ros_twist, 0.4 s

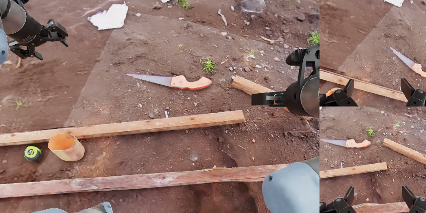R 370 -333 455, 48 0 -88, 2 -100 0, 88. L 539 305 434, 33 -10 -94, 43 -87 25, 88. Camera 70 -44 927, 50 1 -87, 4 -100 1

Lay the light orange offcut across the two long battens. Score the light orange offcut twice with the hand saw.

right_twist: {linear: {x: 0.000, y: 0.000, z: 0.000}, angular: {x: 0.00, y: 0.00, z: 0.00}}
right_gripper: {position: 0.088}
left_twist: {linear: {x: 0.202, y: -0.177, z: -0.151}, angular: {x: -0.14, y: 0.24, z: 0.51}}
left_gripper: {position: 0.088}
